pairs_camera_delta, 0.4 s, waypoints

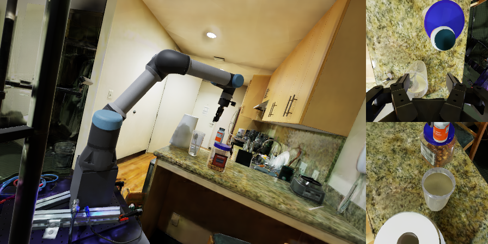R 240 -16 1086, -35 92 17, -35 3 -93, 61. Camera 368, 28 -95 -12

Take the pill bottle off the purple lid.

position x=+42 y=+29 z=-48 rotation rx=-3.2 ry=+0.2 rz=-4.2 grip=+1
